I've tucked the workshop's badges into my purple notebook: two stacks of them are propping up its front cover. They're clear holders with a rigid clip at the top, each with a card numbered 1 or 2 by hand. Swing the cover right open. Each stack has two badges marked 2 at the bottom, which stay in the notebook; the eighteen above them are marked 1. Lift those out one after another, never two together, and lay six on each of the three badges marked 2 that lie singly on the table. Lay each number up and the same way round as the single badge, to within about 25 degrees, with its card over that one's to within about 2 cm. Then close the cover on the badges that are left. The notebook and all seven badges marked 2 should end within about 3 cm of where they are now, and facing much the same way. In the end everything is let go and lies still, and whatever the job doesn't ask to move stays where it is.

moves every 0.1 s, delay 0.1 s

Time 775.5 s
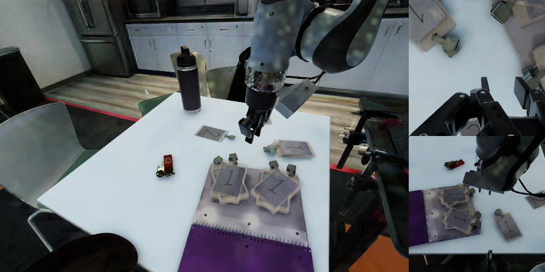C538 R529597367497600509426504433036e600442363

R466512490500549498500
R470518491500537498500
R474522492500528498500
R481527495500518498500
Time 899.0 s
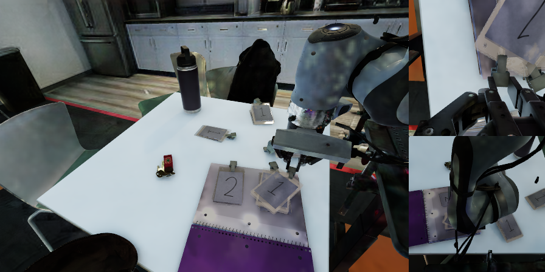C538 R555611349503600507408500540020e591443333

R485463524500521499490
R473462544499536499490
R461463558498548500490
R452475571498555500490
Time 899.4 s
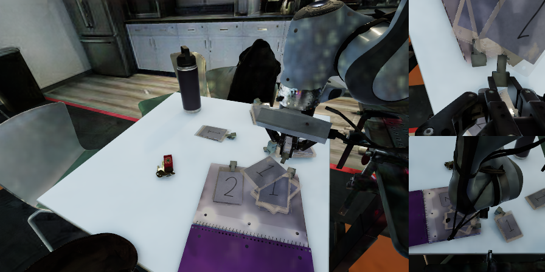C538 R548600360506600506424501565020e596438337

R448487577497559500490
R446506579497557499490
R444524578498555499490
R447542570499542499490
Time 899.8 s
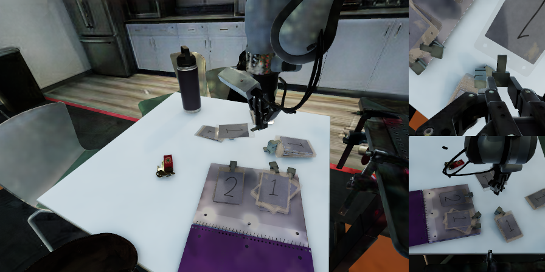C538 R534594384506600498472503596020e594442344

R451554561499530498490
R463556541499517498490
R471554524499510499490
R478545509499505500490
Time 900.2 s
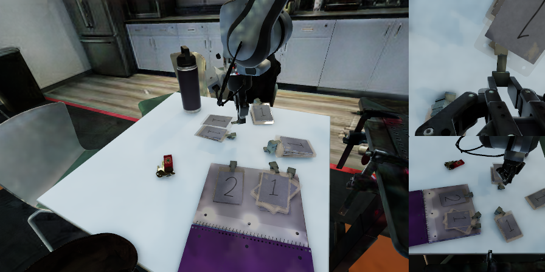C538 R525604399507600497495503600020e585453351

R484536501499503500490
R487525498
R489519498499503502490
R490513498499503502490
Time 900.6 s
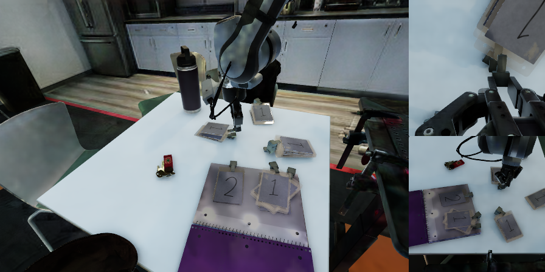C538 R523613400509600497496503600020e580461353

R491510499499503502490
R492509499499502502490
R492509499
R493509498
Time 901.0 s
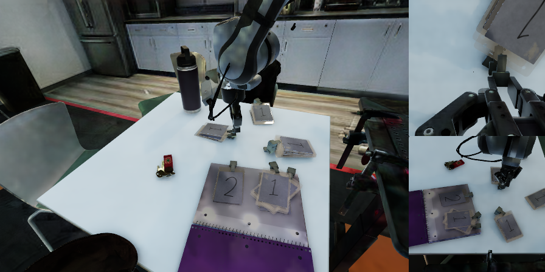C538 R522613400508600497497504600020e579462353

R493509498
R494508499
R496507500
R497504501
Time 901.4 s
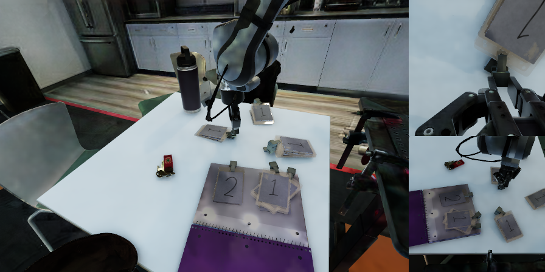C538 R521615400508600495498505600020e579463354

R498501501
hold
hold
hold
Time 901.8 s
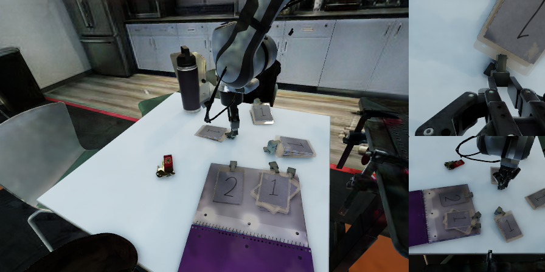C538 R520615400507600496498504600020e578465354

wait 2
R501499500500500500516
R501498500500500500516
R501497500500500500516
R502496499500500500507
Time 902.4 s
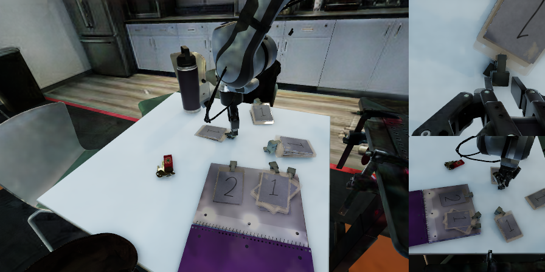C538 R520615400507600496498504600037e578465354

R502491499
R502485499
R504474495500494500500
R507465490500488500500
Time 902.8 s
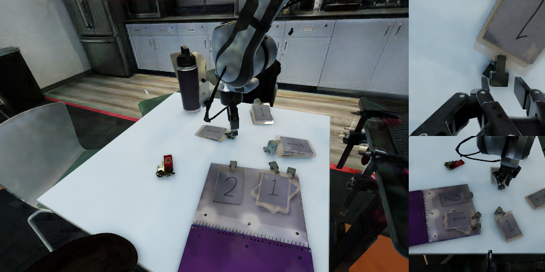C538 R519614400506600496498504600036e579463353

R515458479500474499500
R521455469501463498500
R528462457501451498500
R532470448501443499500
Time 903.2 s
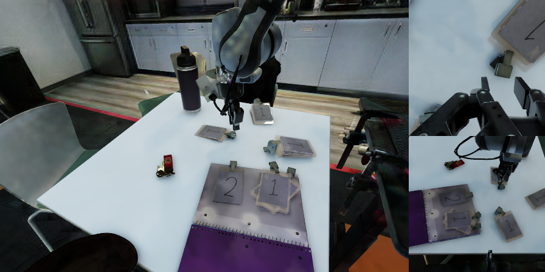C538 R521605395507600498467504594036e583455351

R536480443500438499500
R539486442500436499500
R539489443500435499500
R538490445500435499500
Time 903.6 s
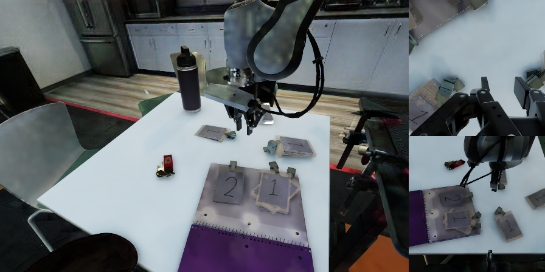C538 R528602378506600503417504556036e589447347

R537493446500440500500
R536495448500445500500
R532501454500457500500
R529507460501466499500
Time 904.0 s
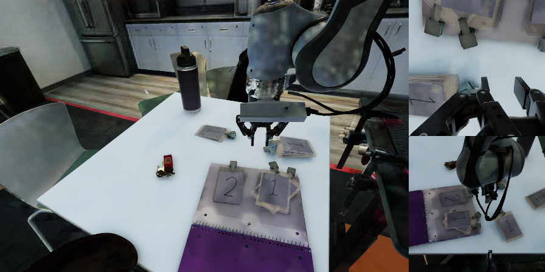C538 R537603363503600505400503503036e593442344

R522511472501479499500
R516514481501487499500
R510516492501493499500
R507518500502495499500
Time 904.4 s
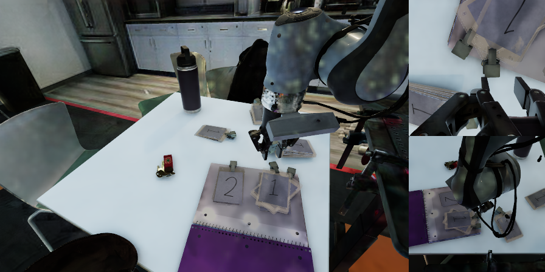C538 R542606354502600505401503487036e592443341

R505517503502496499500
R503516504502497499500
R501513504502497499500
R500510504502497500500
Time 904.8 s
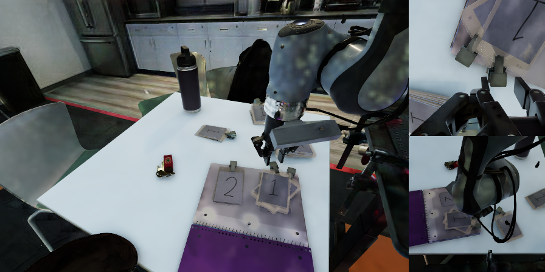C538 R543610354503600505401503487036e589445341

R500507504502497500500
R501504503502497499500
R501503503502497499500
R500502503502497499500
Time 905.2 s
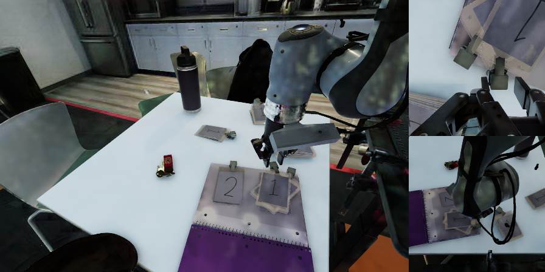C538 R543612355502600505401503486036e588447341

R501502503
R501501502
hold
hold
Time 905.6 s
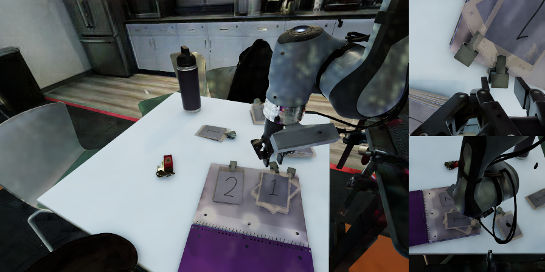C538 R543612355502600507401503484036e588447340

hold
hold
R500500499500502500464
R500500499500503500464
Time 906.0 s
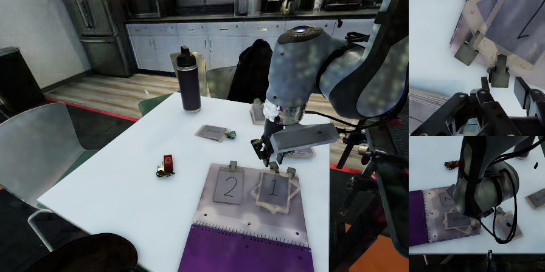C538 R543612355502600507401504483034e588447340

R500500499500502500468
R500500499500501500478
R501500499500500500480
R501500499500500500480
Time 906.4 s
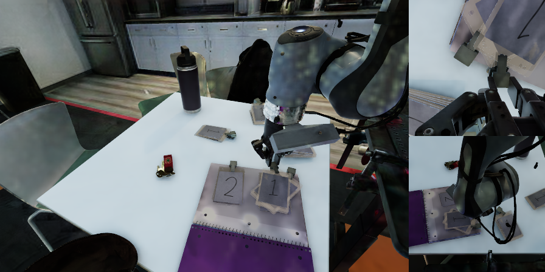C538 R543612355502600507401503484021e588447340

R501496500500500500480
R501493500
R501485501500501500490
R500478501
R498468506500508499490
R497460510500514499490
R494458519500527499490
R490459526500537500490
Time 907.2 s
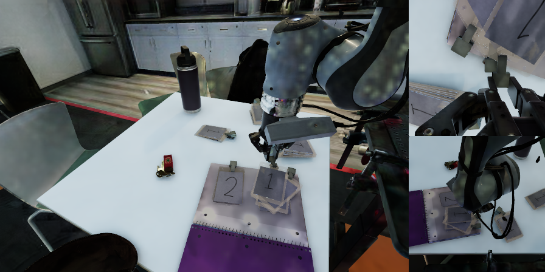C538 R541606358503600507400504494021e591443340

R486469535499547500490
R483479540499554499490
R480489544499557499490
R478495546499559499490
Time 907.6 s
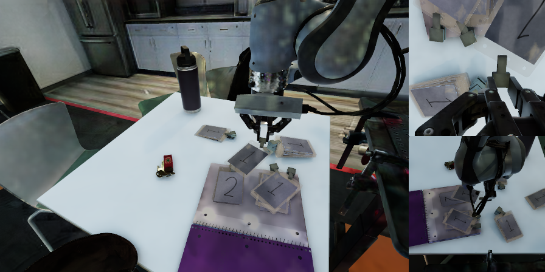C538 R537598369507600506409504541021e595440341

R476501548499560499490
R475505550499561498490
R474512550499557498490
R473518549499553498490
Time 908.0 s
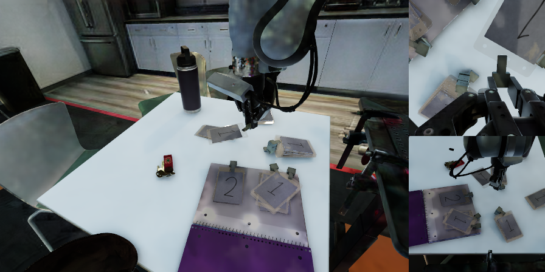C538 R530595383509600501450504586021e592443344

R475529543498542499490
R477537538498533499490
R482541529498521500490
R485541522498513500490
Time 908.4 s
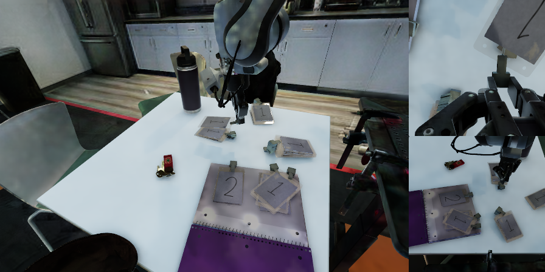C538 R524601396510599498490503599021e585453348

R488534512497507500490
R490528504497504501490
R492519500497503501490
R493513499497502502490
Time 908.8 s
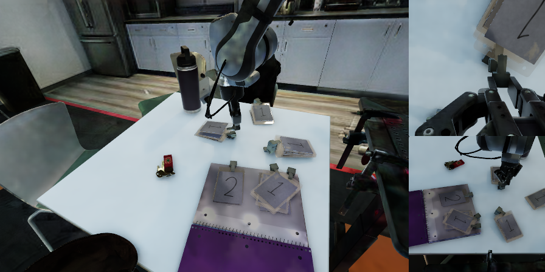C538 R522612400512599497497503600021e579462351

R494507499497502502490
R495504499497502502490
R496503500497502502490
R497502499497502502490
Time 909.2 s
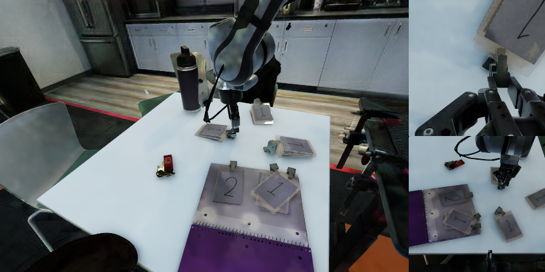C538 R521613400512599498497503600021e578464351

R497502499497502502490
R497503499497502502490
R498502499497501502490
R499502500
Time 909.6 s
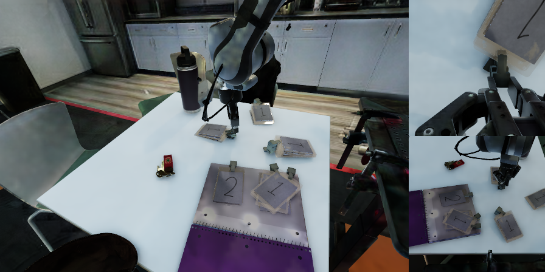C538 R521613400511599496499504600021e578464352

hold
hold
hold
hold
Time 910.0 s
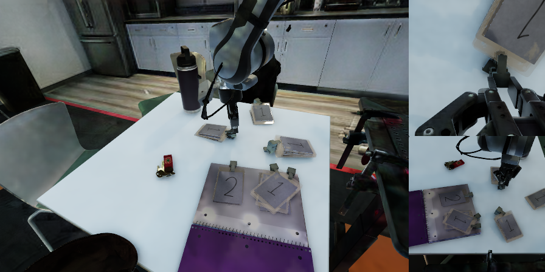C538 R520614400509599494500506600021e579464353

hold
hold
hold
hold
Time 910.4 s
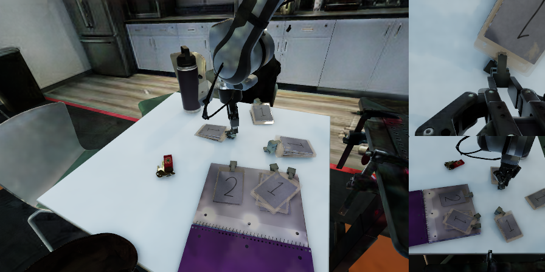C538 R520614400509599494499506600021e579464353

R500499500501500500516
R500498500501500500516
R500497500501500500516
R500497500501500500507
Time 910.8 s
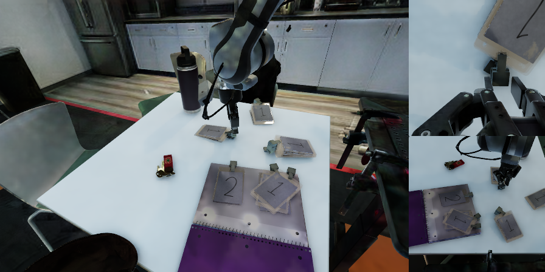C538 R520614400509599494499506600037e579464353

R501491500
R501486500
R507475491501492500500
R513465482501485500500
R529459461502471500500
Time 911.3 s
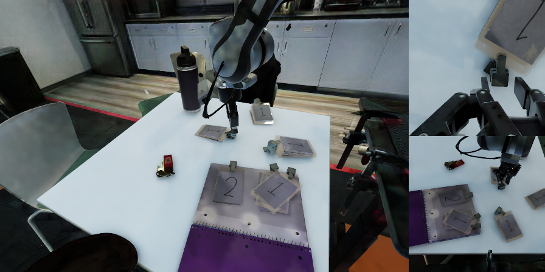C538 R520611399509599495493506600036e580461351

R542457444503459501500
R555465429503450502500
R562473418503445503500
R567484413502444504500
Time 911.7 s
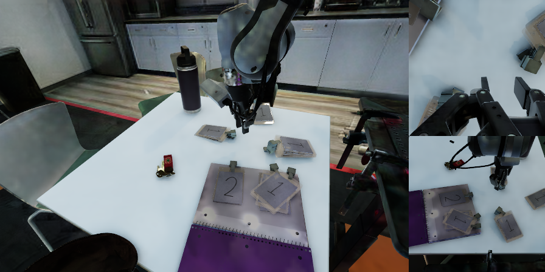C538 R527604386509600500456504590036e585451346

R568491413501444504500
R564499420500454504500
R558505427500463503500
R544508445500476503500
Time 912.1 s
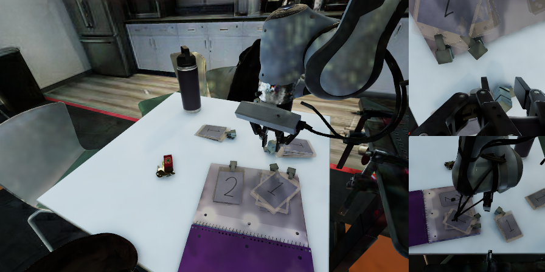C538 R547606359505600505415502553036e592442338

R531511461500486502500
R517511478500493502500
R508512491500496502500
R504512498501498502500
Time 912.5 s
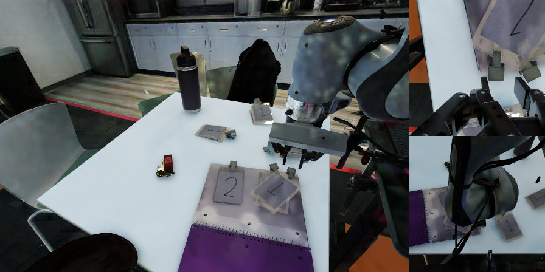C538 R555609350504600505410502544036e592442334

R502512499
R501510498
R499508498
R498504497
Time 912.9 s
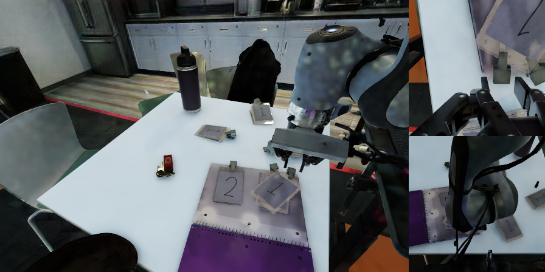C538 R556612350504600506410501543036e590445333

R498502497
R498500497
R498500497
R499500497
